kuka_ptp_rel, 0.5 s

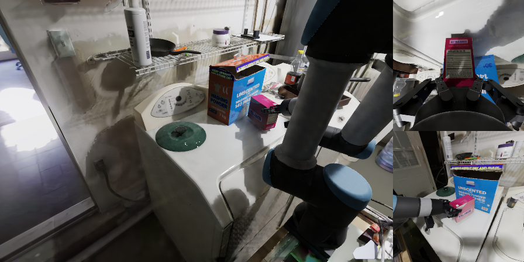R joints -252 -89 154 -199 -45 143, 406 -250 113, 82 -24 -52, 28 96 0, 60. Camera -19 522 557, 64 -50 -58, -61 -79 1

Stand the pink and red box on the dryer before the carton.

PTP_REL {A1 -0.02, A2 3.56, A3 0.45, A4 -3.86, A5 -0.05, A6 -0.05}
GRIP(84.9)
